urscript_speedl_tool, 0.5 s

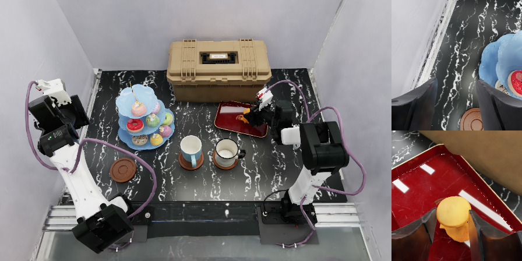R 215 878 608, -58 32 75, 79 -1 62, 39. L -427 662 458, -27 48 84, 95 -1 31, 49. Camera 947, -2 86 51, 100 3 0

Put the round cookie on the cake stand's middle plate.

speedl(in_tool([-0.004, 0.002, 0.001, 0.00, -0.02, 0.00]), a=5) # right
rq_move(166) # right
speedl(in_tool([0.000, 0.000, 0.000, 0.00, 0.00, 0.00]), a=5) # left
rq_move(114) # left
